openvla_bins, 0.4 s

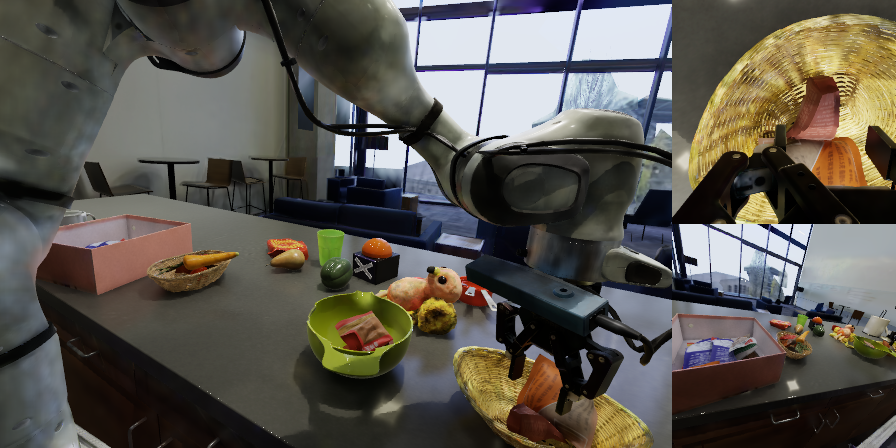R 266 218 429, -4 97 23, -42 -23 88, 62. Camera 382, 4 -97 -23

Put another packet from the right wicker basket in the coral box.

126 137 130 127 132 129 179
